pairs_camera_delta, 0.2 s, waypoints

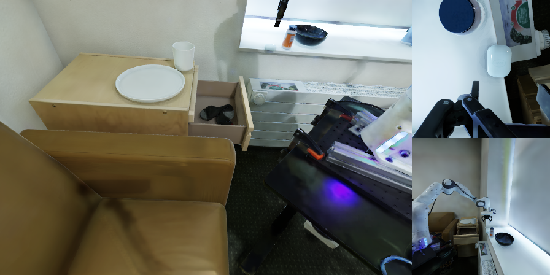R 328 -528 924, -6 65 75, -28 71 -64, 71. Camera 484, 6 -69 -72

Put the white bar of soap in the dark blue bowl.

position x=-5 y=+55 z=+72 rotation rx=-3.3 ry=+3.4 rz=-3.4 grip=+1
